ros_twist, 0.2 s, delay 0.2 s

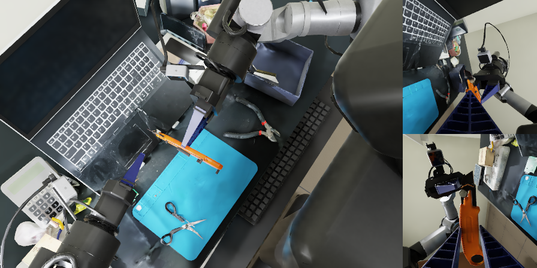R 311 49 244, -6 97 -22, 4 -21 -98, 31. L 361 127 260, 28 -94 -19, -22 -25 94, 0. Camera 149 219 955, 20 -27 -94, -81 -59 0

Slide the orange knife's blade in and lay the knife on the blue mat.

right_twist: {linear: {x: 0.026, y: -0.053, z: 0.041}, angular: {x: 0.34, y: 0.15, z: -0.04}}
right_gripper: {position: 0.000}
left_twist: {linear: {x: -0.012, y: -0.015, z: 0.012}, angular: {x: -0.22, y: 0.24, z: -0.23}}
left_gripper: {position: 0.000}
